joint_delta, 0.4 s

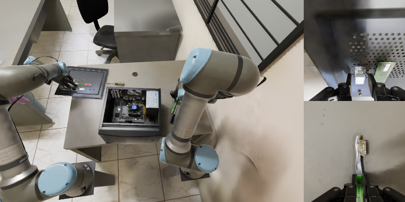R joints 70 -63 129 -154 -89 8, 466 -338 20, 0 0 -100, -48 -88 0, 15. L joints 102 -38 79 -114 -123 -63, 651 438 27, -11 -57 -82, 98 -17 -1, 32. Camera -59 -14 980, 48 -12 -87, -13 -99 6

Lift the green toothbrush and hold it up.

R501466496537499502485 L500478497520500500499
